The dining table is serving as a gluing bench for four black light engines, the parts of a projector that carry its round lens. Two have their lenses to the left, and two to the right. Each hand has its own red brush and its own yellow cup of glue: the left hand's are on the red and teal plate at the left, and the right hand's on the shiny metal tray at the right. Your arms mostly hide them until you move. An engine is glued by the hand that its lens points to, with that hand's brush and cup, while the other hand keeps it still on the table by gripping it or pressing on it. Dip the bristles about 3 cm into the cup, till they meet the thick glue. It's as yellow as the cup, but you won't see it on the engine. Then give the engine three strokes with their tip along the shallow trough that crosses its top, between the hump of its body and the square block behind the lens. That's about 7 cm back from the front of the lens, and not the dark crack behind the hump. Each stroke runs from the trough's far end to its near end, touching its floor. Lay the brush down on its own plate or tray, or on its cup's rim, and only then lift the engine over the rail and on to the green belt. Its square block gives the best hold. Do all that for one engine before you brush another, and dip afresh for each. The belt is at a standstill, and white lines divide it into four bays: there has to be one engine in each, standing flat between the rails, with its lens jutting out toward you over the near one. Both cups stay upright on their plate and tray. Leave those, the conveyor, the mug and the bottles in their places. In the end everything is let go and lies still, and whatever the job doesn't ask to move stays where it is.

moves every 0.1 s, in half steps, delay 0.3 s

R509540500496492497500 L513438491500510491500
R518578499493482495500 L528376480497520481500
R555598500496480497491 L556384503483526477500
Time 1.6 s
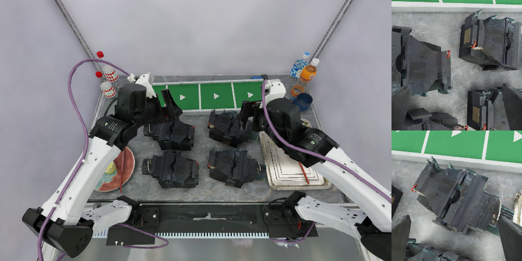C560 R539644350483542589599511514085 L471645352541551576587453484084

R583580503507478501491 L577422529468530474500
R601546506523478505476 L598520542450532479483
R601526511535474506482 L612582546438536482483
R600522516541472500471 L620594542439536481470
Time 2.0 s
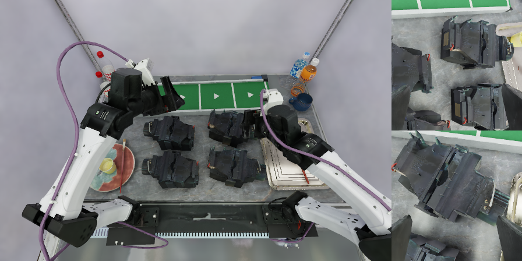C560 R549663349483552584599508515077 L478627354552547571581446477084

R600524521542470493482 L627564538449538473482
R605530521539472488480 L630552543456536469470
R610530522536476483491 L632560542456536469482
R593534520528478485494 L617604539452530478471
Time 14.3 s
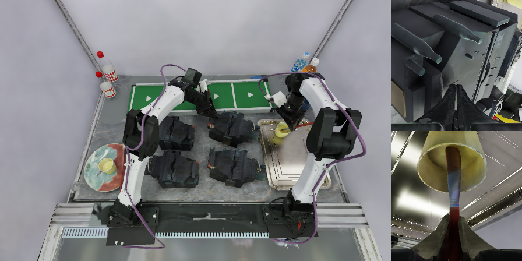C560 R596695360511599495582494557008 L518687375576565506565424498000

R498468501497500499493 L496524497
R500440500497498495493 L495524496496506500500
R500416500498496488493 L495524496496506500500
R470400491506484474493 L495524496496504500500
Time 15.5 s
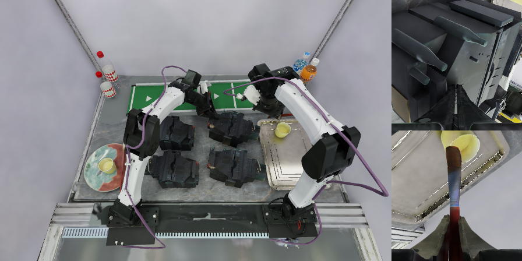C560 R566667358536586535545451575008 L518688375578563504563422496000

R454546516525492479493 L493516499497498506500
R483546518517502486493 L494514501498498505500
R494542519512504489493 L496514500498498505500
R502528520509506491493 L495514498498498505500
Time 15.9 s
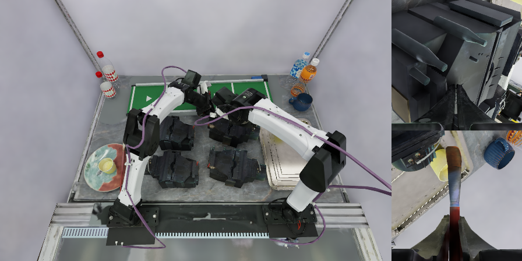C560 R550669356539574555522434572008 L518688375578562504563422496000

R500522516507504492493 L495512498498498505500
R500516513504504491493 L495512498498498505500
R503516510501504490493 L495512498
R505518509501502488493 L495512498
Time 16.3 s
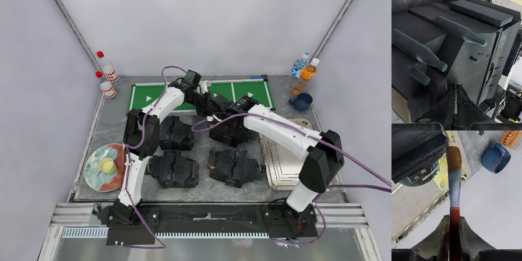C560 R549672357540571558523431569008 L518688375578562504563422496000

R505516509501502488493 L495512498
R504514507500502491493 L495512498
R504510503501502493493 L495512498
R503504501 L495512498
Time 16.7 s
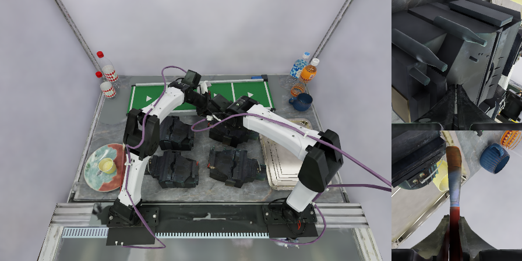C560 R549673358541570558522430568008 L518688375578562504563422496000

L495512498
L495512498
L495512498
L495512498
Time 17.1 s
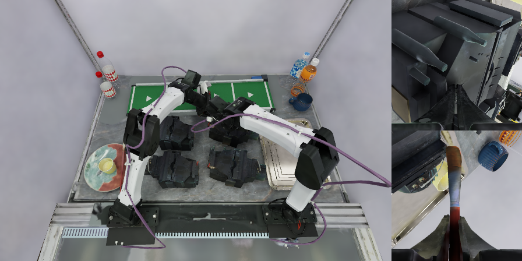C560 R550674359544568558521429568008 L518688375578562504563422496000

R497512504 L495512498
R497522506499498503493 L495512498
R499528507 L495512498
R499528507 L495512498
R499522507 L495512498
R499518507 L495512498
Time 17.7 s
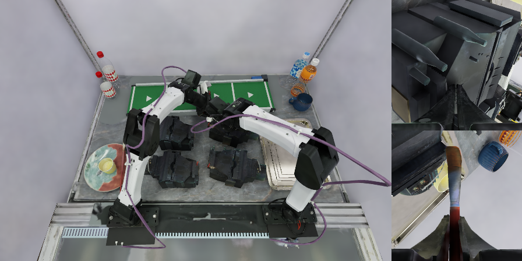C560 R549677359544568558521429567008 L518688375578562504563422496000

R501518502497500499493 L495512498
R501518497 L495512498
R501518488 L495512498
R499516482 L495512498
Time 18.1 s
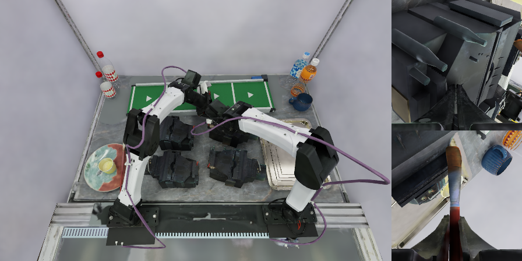C560 R549679359544568559521429567008 L518688375578562504563422496000

R497516474 L495512498
R495514466493500504493 L495512498
R493514458489500506492 L495512498
R491514450487500505492 L495512498
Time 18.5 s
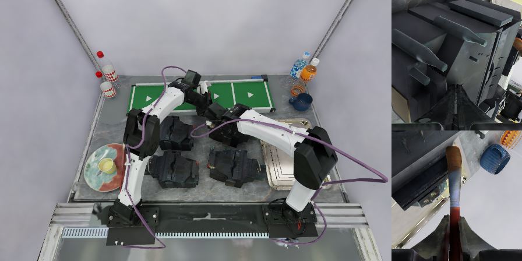C560 R549680358546565561519426565008 L518688375578562504563422496000

R490512444486500508492 L495512498
R488510440486498508492 L495512498
R489510438484498509492 L495512498
R490508435485500510492 L495512498
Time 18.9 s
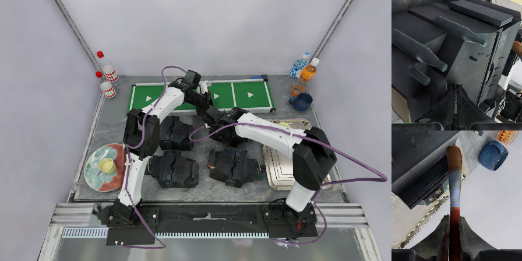C560 R548681355547562562518424562008 L518688375578562504563422496000

R490508435483500511492 L495512498
R491508437484500513492 L495512498
R491508441484500513492 L495512498
R491508446483500511492 L495512498
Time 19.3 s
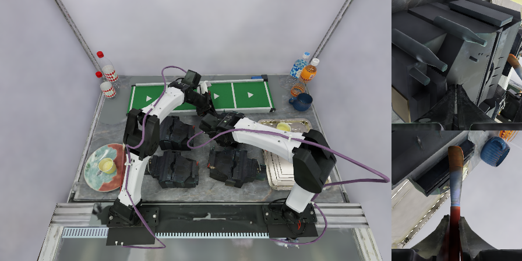C560 R546681351547561563517423562009 L518688375578562504563422496000

R492504452485502510492 L495512498
R492500456485502510492 L495512498
R487488464487502514492 L495512498
R480476472488500516492 L495512498
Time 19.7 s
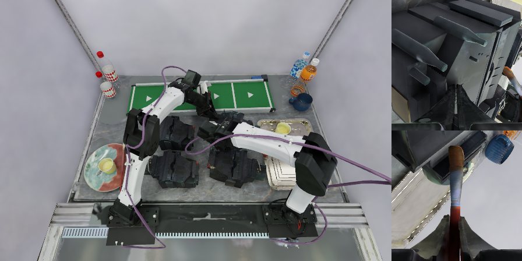C560 R545681346547562563517424562009 L518688375578562504563422496000

R481466478488500516492 L495512498
R482458483488500516492 L495512498
R489450492492500511492 L495512498
R497446499493500508492 L495512498
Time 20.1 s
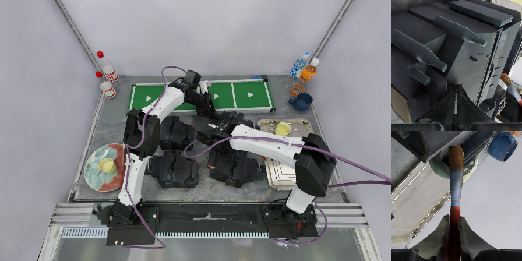C560 R543680343545564562518426564009 L518688375578562504563422496000

R502446508494500506492 L495512498
R508448514493500504492 L495512498
R514456526493498504492 L495512498
R523462538492498502492 L495512498
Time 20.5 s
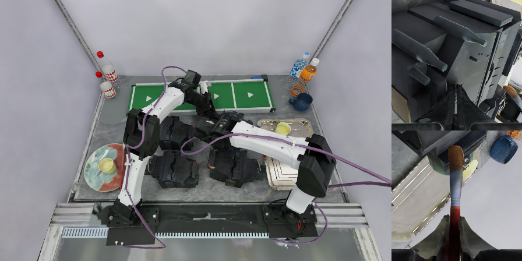C560 R541675343543566562521426564009 L518688375578562504563422496000

R531476549492498502492 L495512498
R531480556493498504492 L495512498
R524494557493498504492 L495512498
R518502554496496505492 L495512498
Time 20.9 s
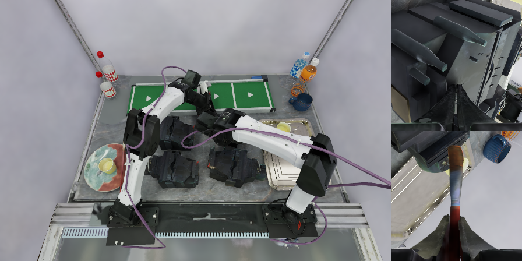C560 R544671348544566561520427565009 L518688375578562504563422496000

R508512548496496505492 L495512498
R504518541496496505492 L495512498
R502522529493496504492 L495512498
R502522520493496504492 L495512498
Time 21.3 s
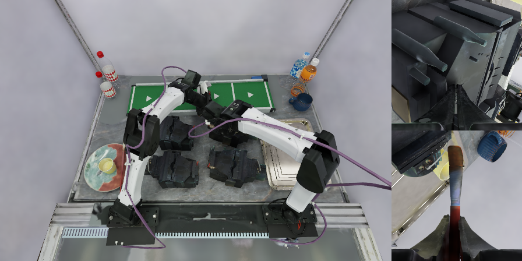C560 R548671355545566560520427565009 L518688375578562504563422496000

R503516510493496504492 L495512498
R503512505493496504492 L495512498
R505510504493498504492 L495512498
R505506504493498504492 L495512498
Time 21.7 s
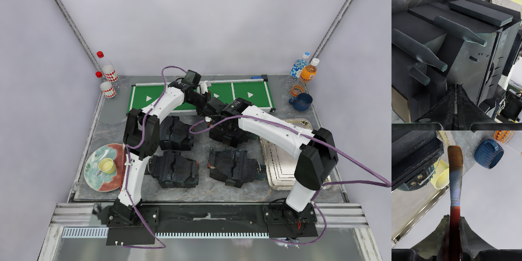C560 R548673358545566560520427566009 L518688375578562504563422496000

R506506503493500504492 L495512498
R505506502493500504492 L495512498
R505504502495500503492 L495512498
L495512498
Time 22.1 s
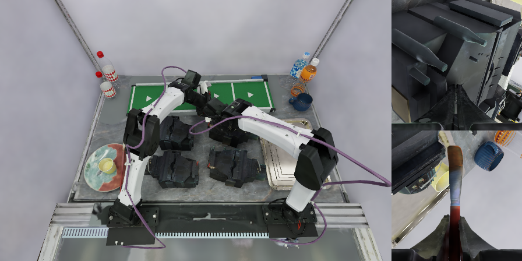C560 R548674358544567560520428566009 L518688375578562504563422496000

L495512498
L495512498
L495512498
L495512498
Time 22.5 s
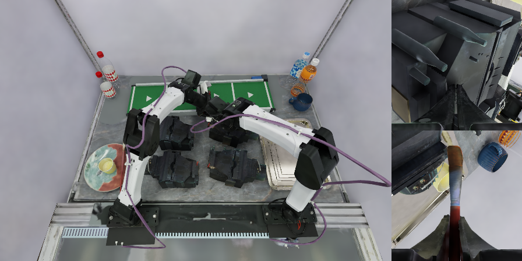C560 R549675358543569558520430568009 L518688375578562504563422496000

L495512498
R502508504 L495512498
R505518504 L495512498
R505524504 L495512498
R505526504 L495512498
R502522504 L495512498
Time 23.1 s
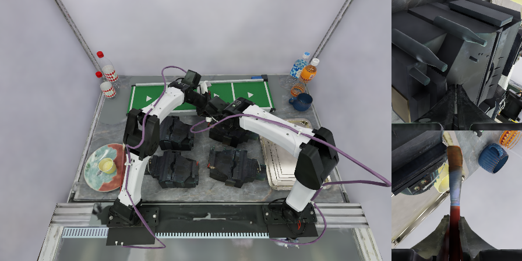C560 R549675359543569558521430568008 L518688375578562504563422496000

R499520503 L495512498
R501520497 L495512498
R499518494 L495512498
R497516486500500500492 L495512498
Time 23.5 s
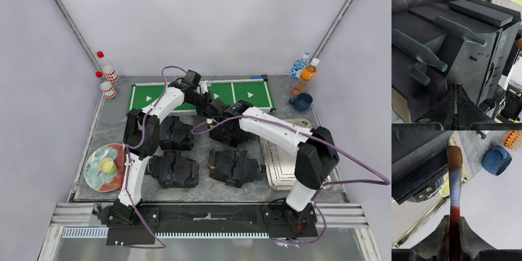C560 R550679359543569558521430568008 L518688375578562504563422496000

R496516480 L495512498
R493516470 L495512498
R494516464 L495512498
R491516455 L495512498
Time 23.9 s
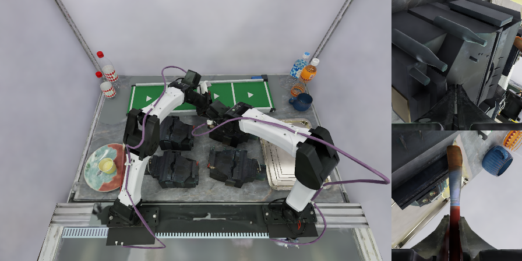C560 R550680359544568559520429567008 L518688375578562504563422496000

R489514447493500499492 L495512498
R488512440492500502492 L495512498
R485510435490500503492 L495512498
R486510432488500504492 L495512498
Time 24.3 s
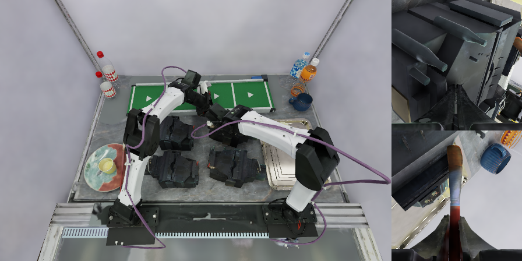C560 R550681358545565561520426564008 L518688375578562504563422496000

R485510431489500506492 L495512498
R486510432489500506492 L495512498
R487510434489500506492 L495512498
R487510439489500506492 L495512498
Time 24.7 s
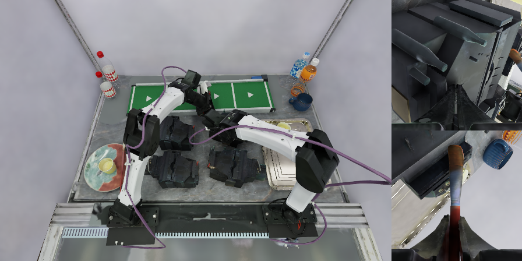C560 R548681352546564561519426564009 L518688375578562504563422496000

R489510442490500507492 L495512498
R489506447490500507492 L495512498
R489502451490500507492 L495512498
R483490461491500509492 L495512498
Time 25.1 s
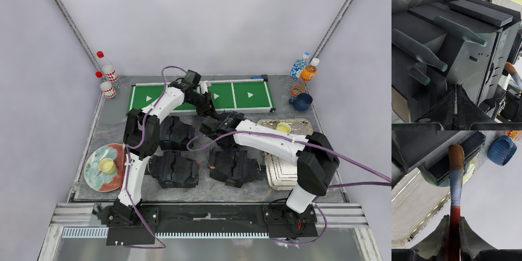C560 R546681347546564562518425564009 L518688375578562504563422496000

R478478469494500510492 L495512498
R478468476494500510492 L495512498
R479458482496500509492 L495512498
R485452492498500505492 L495512498
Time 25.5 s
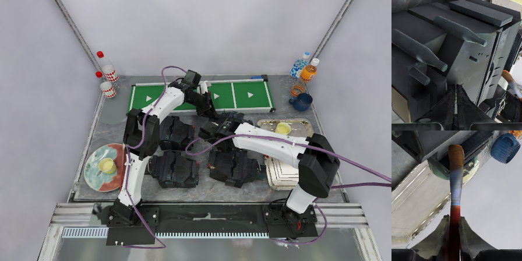C560 R545681344545565561519426565009 L518688375578562504563422496000

R492450498 L495512498
R498450505 L495512498
R503454514 L495512498
R510460527 L495512498
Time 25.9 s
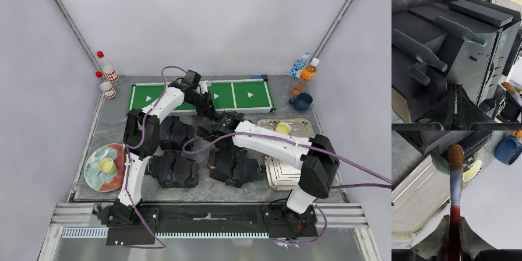C560 R543676343542568560522429567009 L518688375578562504563422496000

R517466536499498498492 L495512498
R524478548 L495512498
R525488555 L495512498
R519498556 L495512498
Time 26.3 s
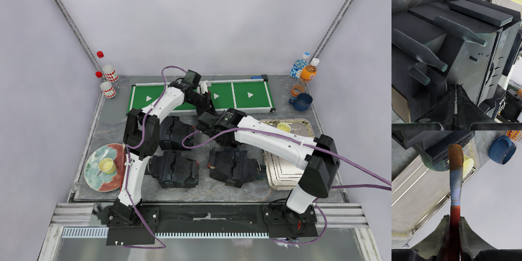C560 R543671346542568560523428566009 L518688375578562504563422496000

R512506555500496500492 L495512498
R504516546 L495512498
R500526538 L495512498
R496526527499496498492 L495512498
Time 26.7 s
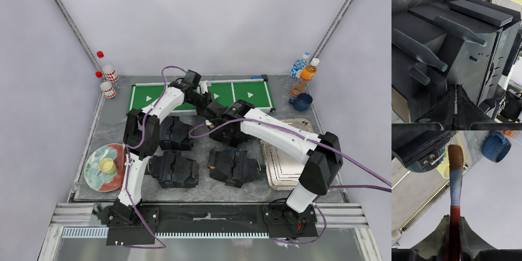C560 R549670353544569558522429567009 L518688375578562504563422496000

R498526517 L495512498
R496520509 L495512498
R497514504 L495512498
R499510503 L495512498
